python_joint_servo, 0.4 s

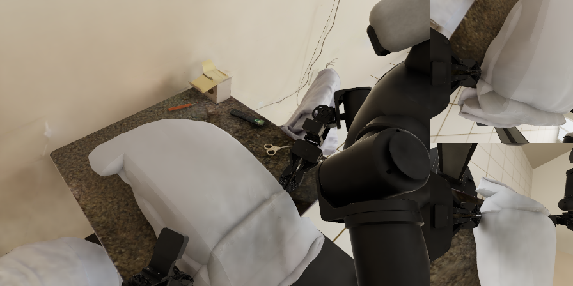R joints -9 -33 52 -143 11 55 58, 188 94 48, -12 76 -64, 99 17 1, 0. L joints 58 38 56 -113 8 -1 -84, 182 463 50, 22 -53 -82, -93 -38 -1, 0. Camera -51 574 746, 54 -46 -70, -65 -76 0
right.servo_j([-0.154, -0.570, 0.900, -2.495, 0.201, 0.958, 1.018])
right.gripper.move(0.000)
left.servo_j([1.008, 0.656, 0.986, -1.971, 0.141, -0.023, -1.474])
left.gripper.move(0.000)

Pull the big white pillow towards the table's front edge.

right.servo_j([-0.146, -0.573, 0.906, -2.506, 0.200, 0.961, 1.016])
left.servo_j([1.043, 0.666, 0.991, -1.972, 0.160, -0.033, -1.451])
